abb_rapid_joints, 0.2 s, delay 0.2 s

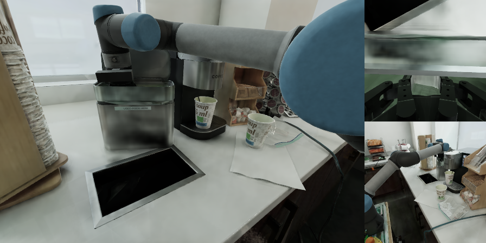R joints -164 -30 25 -87 -97 -139, 807 337 118, 7 -10 -99, 43 90 -6, 37. Camera 267 489 332, 73 -53 -42, -57 -82 5
MoveAbsJ [-164.3,-29.9,24.6,-87.0,-96.5,-139.2], vmax, fine, tool0;
g_MoveTo 37.3;

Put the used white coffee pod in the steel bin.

MoveAbsJ [-164.4,-30.0,24.8,-87.1,-96.4,-139.2], vmax, fine, tool0;
g_MoveTo 0.1;
